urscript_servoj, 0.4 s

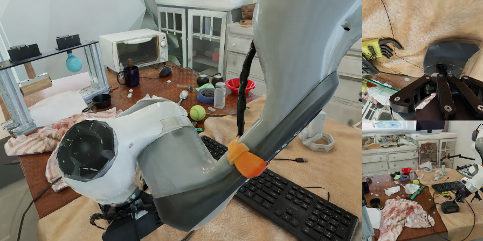R joints 28 46 2 -87 -47 128 88, 675 266 66, 34 -43 -84, 50 83 -22, 0. Camera 361 530 509, 46 -72 -52, -85 -53 -3
servoj([0.4925, 0.8115, 0.0362, -1.5254, -0.8201, 2.2323, 1.5446])
rq_move(254)

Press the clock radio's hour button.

servoj([0.4989, 0.8081, 0.0439, -1.4856, -0.8023, 2.1915, 1.5241])
rq_move(255)
